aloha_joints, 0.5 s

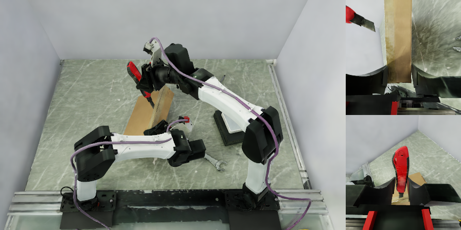R joints 41 107 98 -16 -24 5, 364 103 278, 37 85 -37, 84 -48 -24, 34. L joints -74 109 79 -70 -61 -44, 216 65 139, 82 32 -48, -17 -66 -73, 62. Camera -189 2 958, 52 -1 -85, -1 -100 1
[-1.289, 1.898, 1.377, -1.222, -1.065, -0.763, 0.70, 0.710, 1.867, 1.708, -0.273, -0.417, 0.088, 0.38]

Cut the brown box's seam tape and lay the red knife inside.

[-1.285, 1.900, 1.391, -1.221, -1.059, -0.772, 0.50, 0.697, 1.823, 1.596, -0.089, -0.479, 0.046, 0.00]
